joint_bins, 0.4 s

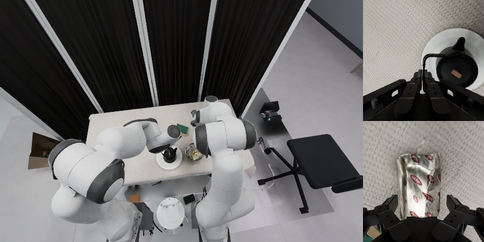R joints 16 24 -18 -126 5 144 2, 534 -273 59, -8 -7 -99, -78 -61 11, 85. L joints -45 0 12 -150 35 147 -66, 385 42 119, 20 23 -95, -63 -71 -31, 4. Camera -81 -47 1133, 55 -3 -84, -2 -100 2

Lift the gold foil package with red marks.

128 128 128 128 128 128 128 255 127 128 129 128 128 129 128 0
